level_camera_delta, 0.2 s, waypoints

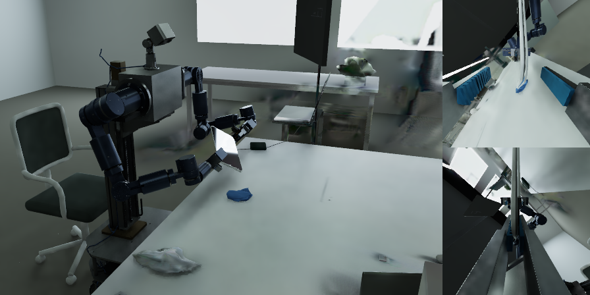R -11 679 1761, 34 1 94, -67 70 23, 6. L 67 676 1964, -34 0 -94, -67 70 24, 72. Camera 852, 0 34 94, 100 0 0

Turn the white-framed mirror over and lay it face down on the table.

R502497498500500499494 L494500485500500501499
